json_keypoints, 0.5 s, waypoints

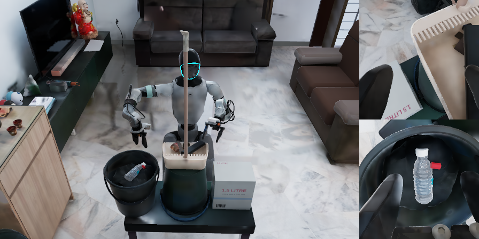R 236 -300 835, 11 11 -99, 65 74 15, 55. L 278 80 879, 70 -43 -57, -58 -81 -9, 73. Camera 1514 -216 1900, -81 8 -58, 10 99 0
{"right": {"points": [223.1, -313.7, 953.9, 211.4, -328.2, 829.5, 260.2, -272.3, 841.1]}, "left": {"points": [194.3, 132.2, 947.4, 251.5, 42.5, 874.9, 305.3, 118.2, 883.7]}}

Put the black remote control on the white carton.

{"right": {"points": [223.0, -312.8, 956.1, 211.6, -326.5, 831.5, 261.0, -269.9, 844.0]}, "left": {"points": [175.4, 57.0, 930.0, 235.0, -23.7, 850.2, 287.4, 47.2, 868.4]}}
